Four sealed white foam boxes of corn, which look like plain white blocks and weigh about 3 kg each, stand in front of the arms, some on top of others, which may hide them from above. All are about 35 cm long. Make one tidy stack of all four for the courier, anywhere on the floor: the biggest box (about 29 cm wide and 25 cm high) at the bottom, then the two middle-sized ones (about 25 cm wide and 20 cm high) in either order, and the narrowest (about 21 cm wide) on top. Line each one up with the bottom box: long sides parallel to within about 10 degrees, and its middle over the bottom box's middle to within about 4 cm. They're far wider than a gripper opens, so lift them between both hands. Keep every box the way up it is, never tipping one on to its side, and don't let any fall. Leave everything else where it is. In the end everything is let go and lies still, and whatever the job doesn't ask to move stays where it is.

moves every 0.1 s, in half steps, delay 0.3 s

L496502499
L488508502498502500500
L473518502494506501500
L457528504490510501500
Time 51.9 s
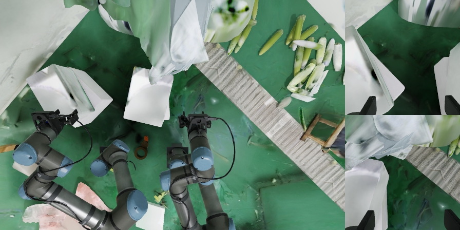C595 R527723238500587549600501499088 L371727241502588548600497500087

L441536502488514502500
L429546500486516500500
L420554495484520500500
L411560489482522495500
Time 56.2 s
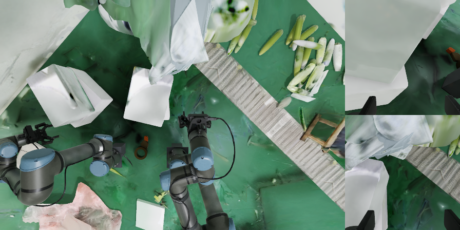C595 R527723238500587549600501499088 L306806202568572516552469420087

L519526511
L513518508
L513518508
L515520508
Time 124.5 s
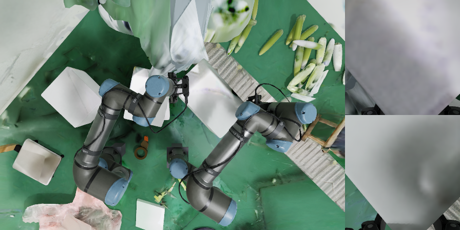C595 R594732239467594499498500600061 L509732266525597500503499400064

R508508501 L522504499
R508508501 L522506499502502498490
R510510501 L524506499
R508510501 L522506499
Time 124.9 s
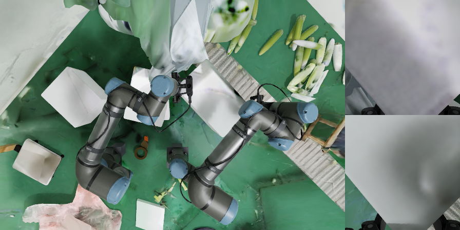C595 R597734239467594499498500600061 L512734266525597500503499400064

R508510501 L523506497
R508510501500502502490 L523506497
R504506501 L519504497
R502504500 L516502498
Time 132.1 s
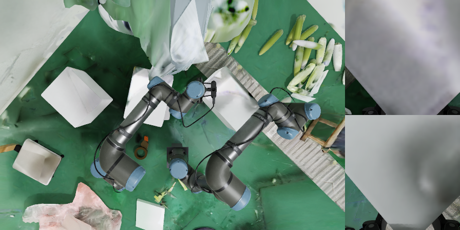C595 R631774237466594499498500600059 L546774264525597500502499400062

R506516499 L519512493503498496490
R506514501 L519510493
R504512501500498502490 L517510492
R506512501 L519504493
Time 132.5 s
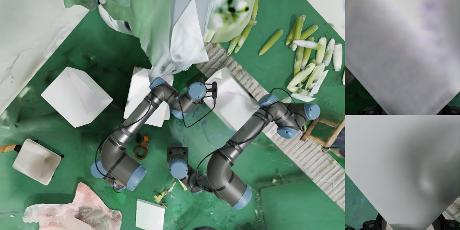C595 R633777237467594499498500600059 L548777263525597500503499400062

R502508500 L517504494
R502508500 L515504494
R502508502 L515504494
R502508500 L515504492
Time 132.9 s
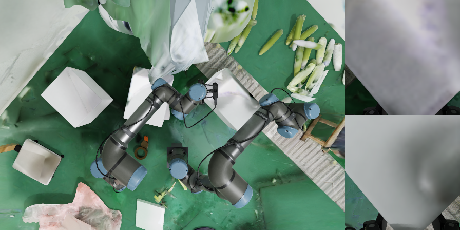C595 R635780236466594498497501600059 L549780262525597501504500400061

R502506502 L515504492
R502506502 L515504494
R500506502 L513502494500500498490
R500504502 L513500494
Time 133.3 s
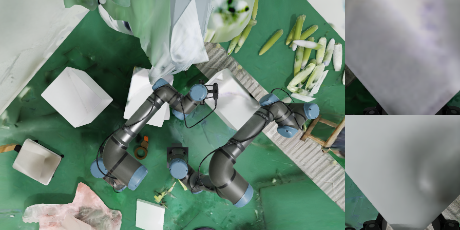C595 R636781236466594498497500600059 L550781262525597501504500400061

R500502502502498500490 L513500494
R498504502 L513500494
R498502502 L513500494
R498502502 L511500495
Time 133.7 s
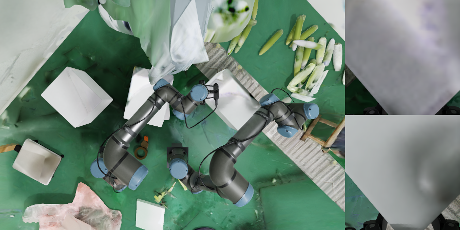C595 R637783236466594499497500600058 L551783262525597501504500400061

R498502502 L513500494
R498502502 L513500496
L513498496
R497502504 L511498495
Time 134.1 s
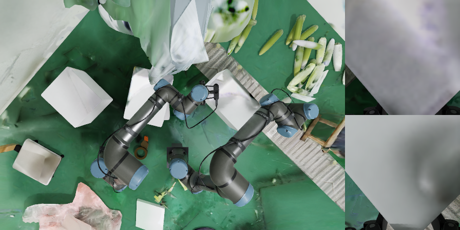C595 R637784236467594498496500600058 L551784261525597501504500400061

R498502502 L511496493
R498502502 L513498494
R498500502 L513498494
R497502504 L511500495
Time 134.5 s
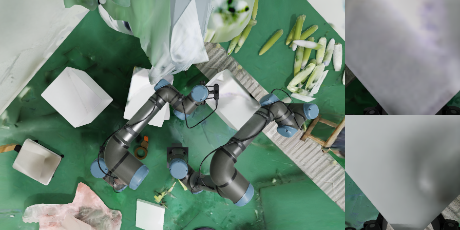C595 R638785236467594498496500600058 L552784261525597501504500400061

R497502504 L511498493500500498490
R498502502 L511498493
L511496493
R495498503 L511494495
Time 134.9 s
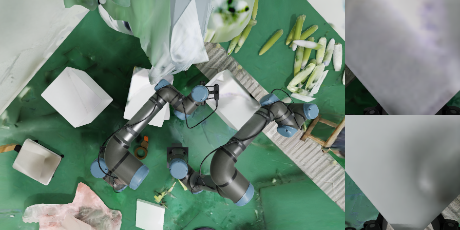C595 R638785235467594498496500600058 L552785261525597501504500400061

R495498503 L510494497
R495498503 L510494497
R493496503 L510494497
R493496503 L509492495
R493496503 L509492495
R493496503 L509492495
R493496503 L509492495
R493496503 L509492495
R493496503 L509492495
R493496503 L510492497
R493496503 L510492497
R495498503500498502490 L511494495
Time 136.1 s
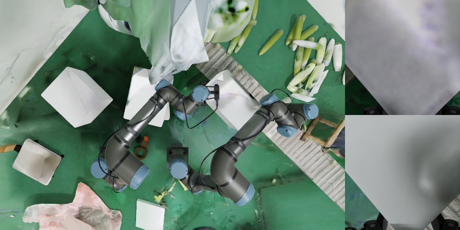C595 R639786235467594498496500600058 L552786261524597501505499400060

R498502502 L511496493
R500506502 L513500494
R502508502 L515504492501500496490
R504512501 L518508490
R506516499502498500490 L520512489500498498490
R508520499 L522516487
R508522499502496502490 L522518487
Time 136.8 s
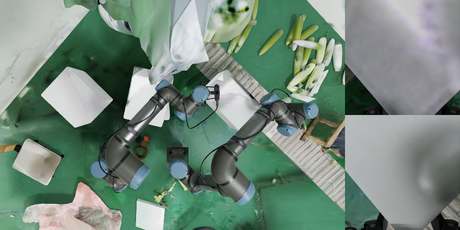C595 R640788235466594498495501600057 L553787260525597501505499400060

R508524499 L522518487503498496490
R508522499 L522518487
R508522499500498500490 L520520485
R508524499500496502490 L520518485500498498490
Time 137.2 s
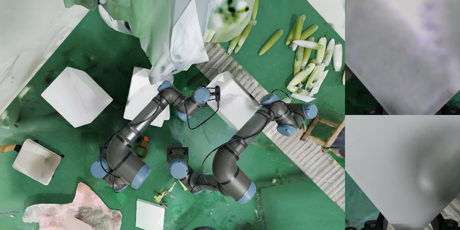C595 R642792235466594498494500600057 L555792258524597501507499400060

R508524499 L521520483
R508524499 L522518485
R508522499502496500490 L520518485501498496490
R508524499 L520518485
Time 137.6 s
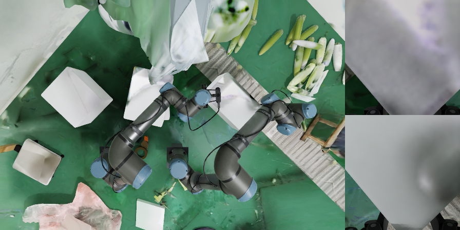C595 R645797234466594497492501600056 L557796256524597502509499400059

R508524499 L521520483501496496490
R507524497500498502490 L520520485
R506524499500496502490 L519520482500496498490
R506522499 L519518482
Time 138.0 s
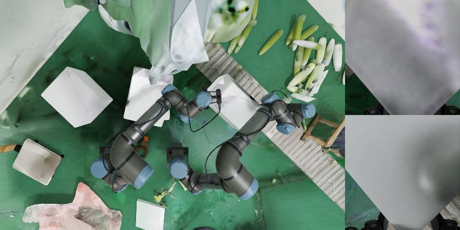C595 R647801234467594497490500600056 L559801254525597502510499401059

R508522499500496502490 L519518482502498498490
R508522499500496502490 L519518482503498496490
R508524499 L519518482
R507524497502496500490 L519518482501498496490
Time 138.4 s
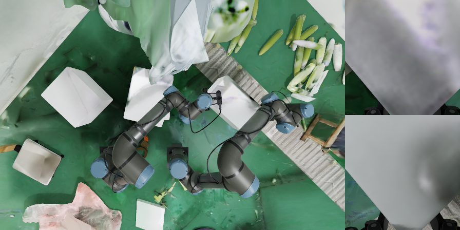C595 R649806233466594496488500599056 L561806252524597502513499401059

R506522499 L519518482500496498490
R504522499502496500490 L519518480
R504524499500496502490 L519518482
R505524497 L519518482503498496490
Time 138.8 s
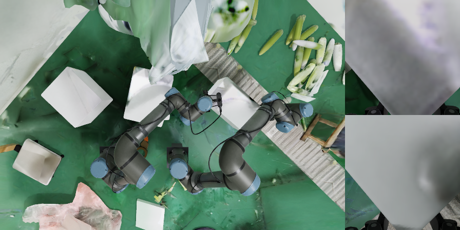C595 R652810232467594495486500599055 L563810249524597503515499401058

R505524497500496502490 L519518480503496496490
R504522499500496502490 L519516480
R504524499500494502490 L517516480500496498490
R504522499 L517516482
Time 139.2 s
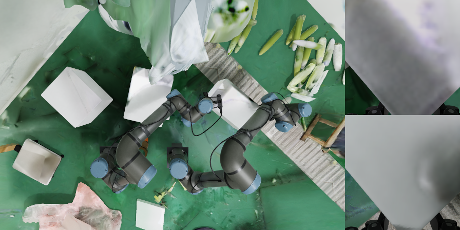C595 R654815231467594494484500599055 L564815246524597504517500401057

R500514498 L516508488
R500512500502498502490 L516506490501498496490
R500514500 L514508488
R500514500500496502490 L514508486
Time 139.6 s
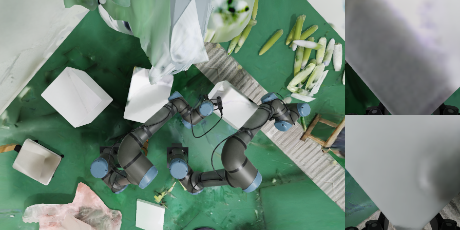C595 R655819231467594493481501598055 L565819243524597504519500402057

R498512500 L514506488
R500512500 L514506488503498496490
R500514500502498502490 L514508488
R498510500 L514504490
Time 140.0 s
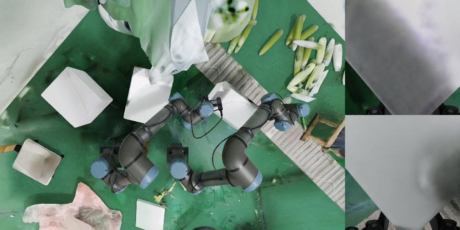C595 R656822230467594493480501598055 L566821242524597504521499402056

R498508500502498502490 L513500492
R496506501 L513500494500498498490
R498508502500498502490 L513502492
R496508501 L513502492
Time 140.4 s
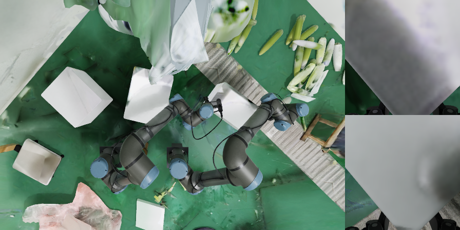C595 R657824230467594493479500598054 L566824240524597505522500402056

R496508499500498502490 L513498492
R496506499 L513498494
R496506499 L513498494
R494506499 L511498493
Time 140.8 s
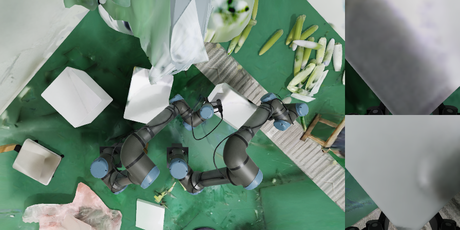C595 R658825230467594492478500598054 L567825239523597505523500403055

R494504501500498502490 L511496493501498496490
R494504501 L511496493
R496504501 L513496494
R496504501 L513496496
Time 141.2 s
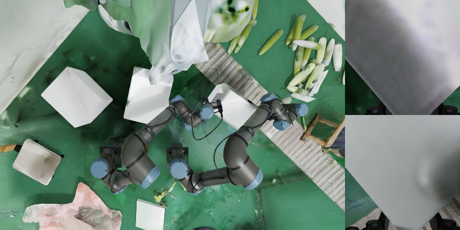C595 R658827229467594492477500597054 L567827238523597505523500403055

R496504501 L513496496
R496504501 L513494496
R496502501500498502490 L513496496
R496502501 L513496494
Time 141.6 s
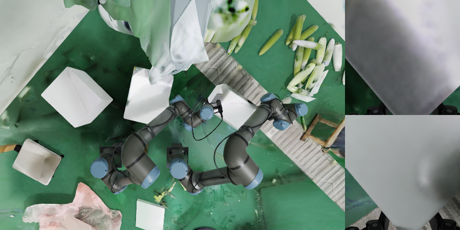C595 R658827229467594492477500597054 L567827238523597505524499403055

R494502501 L513496494
R494504501 L511494495
R494504501 L511494495
R494504501 L511496495503500496490
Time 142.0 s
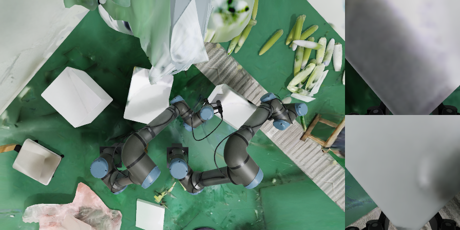C595 R658828229467594491476501597054 L567828237523597505524499403054

R494500501 L513494496
R494500501 L513492496
R494500501 L510490497
R494500501 L510490497
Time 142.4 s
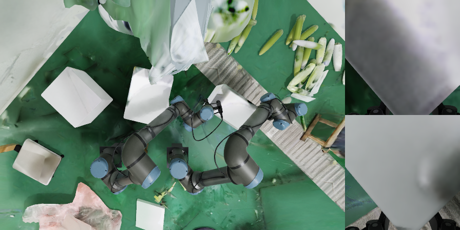C595 R659829229467594491476501597054 L567829237524597506525500403054

R494500501 L510490497
R494498501 L512490498
R494498501 L512490498
R494498501 L512490500
R494498501 L512490500
R494498501 L512490500
R494498501 L510490499
R494498501 L510490499
R494498501 L510490499
R494500501502498502490 L512492498
R494504501 L513494496
R496508501 L513500492501498496490
R496512499500498502490 L513504492
R498516500 L514508488
R498518498500496502490 L514508486503498496490
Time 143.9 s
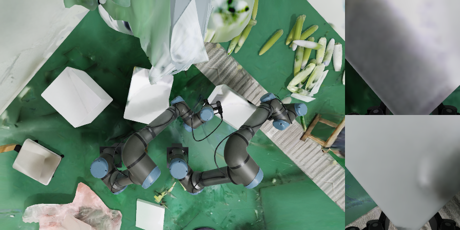C595 R659830229468594492475500597053 L568829236523597506525500403054

R500522498 L514512484
R500524498500496502490 L517516482503496496490
R501526496500496502490 L517518482
R501524496500494500490 L515518480500496498490
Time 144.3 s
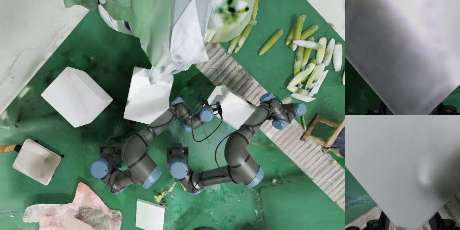C595 R660833229468594491473500596053 L568833234523597507527500404054

R501526496 L515516482500496498490
R501526496500496502490 L515518482
R500526498500496502490 L514516484503496496490
R500524498 L514516484
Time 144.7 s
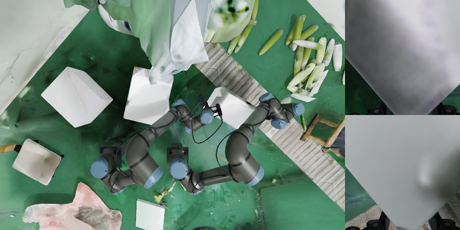C595 R661838228468594490471501596053 L569838230523597507530500404053

R498516498500496502490 L512508490
R496516497 L511508492501498496490
R496514497 L512506490
R498518498500498502490 L512510490
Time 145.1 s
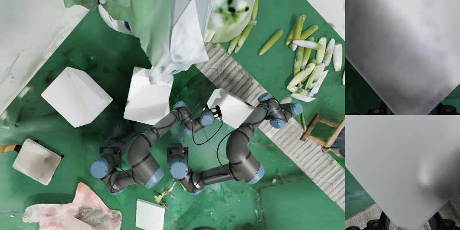C595 R662842227468594489469501595052 L570842228523597508532500405053

R496518497 L511508492503498496490
R498516500500496502490 L511508492
R496514499 L511506493
R496512497 L511504495500498498490
